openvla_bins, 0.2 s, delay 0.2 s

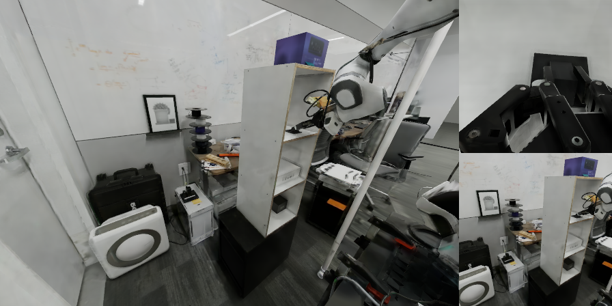R 349 -129 794, -50 17 85, 83 -21 53, 27. Camera 216, 2 -91 -40

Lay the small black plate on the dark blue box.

128 128 128 128 128 128 0
